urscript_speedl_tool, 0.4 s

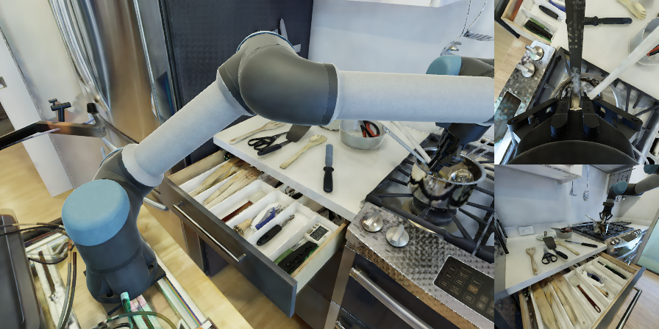R 493 459 640, -13 98 18, 33 -13 93, 16. Camera 618, -1 58 82, 100 2 0

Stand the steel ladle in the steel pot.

speedl(in_tool([-0.010, -0.001, 0.010, 0.01, 0.00, 0.00]), a=5)
rq_move(173)
